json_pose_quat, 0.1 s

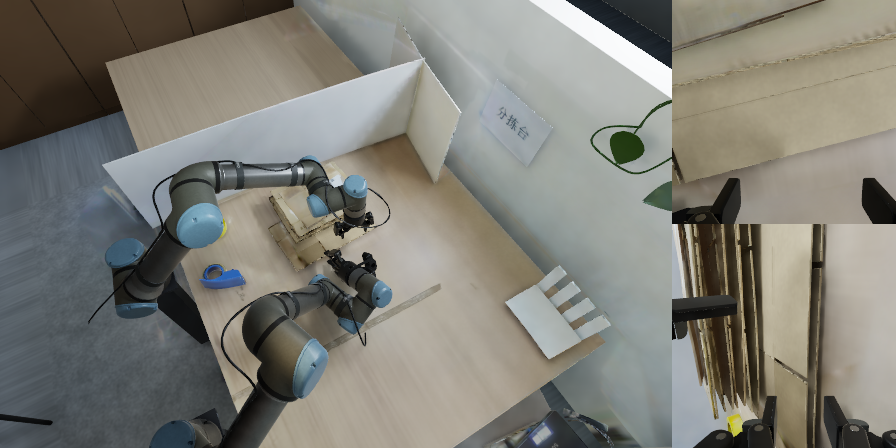R 627 71 42, -18 86 -48, 3 -49 -87, 38. L 749 106 75, 4 2 -100, 99 -14 3, 88. Camera 357 -516 1342, 24 46 -85, 89 -45 0
{"right": {"position": [0.627, 0.071, 0.042], "rotation": [0.504, -0.859, -0.059, 0.068], "gripper": 0.038}, "left": {"position": [0.749, 0.106, 0.075], "rotation": [0.003, 0.755, 0.656, 0.021], "gripper": 0.088}}

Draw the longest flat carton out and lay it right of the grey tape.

{"right": {"position": [0.609, 0.068, 0.044], "rotation": [0.472, -0.878, -0.057, 0.059]}, "left": {"position": [0.716, 0.115, 0.124], "rotation": [0.017, 0.836, 0.547, 0.039]}}
